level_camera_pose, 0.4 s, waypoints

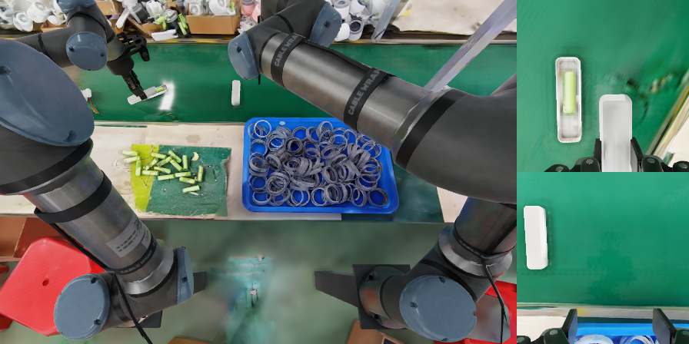R 35 607 537, -2 100 1, 100 2 -1, 70. L -409 687 558, 6 100 -6, 47 -8 -88, 27. Camera 755, -1 93 36, 100 1 0
R509652384498600501600502499070 L398672390506600494547492412027

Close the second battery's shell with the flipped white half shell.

R509652384500600501600500499070 L394680390500600500546500411000
